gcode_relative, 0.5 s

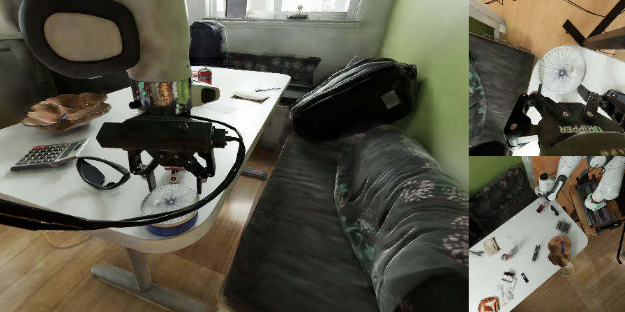R 457 -205 28, 0 0 -100, -63 78 0, 88. Camera 263 -508 317, 66 55 -51, 65 -76 3

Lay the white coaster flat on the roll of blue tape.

G91 G1 X0.2 Y-0.2 Z-0.4 A0.0 B0.0 C0.0 S88.6
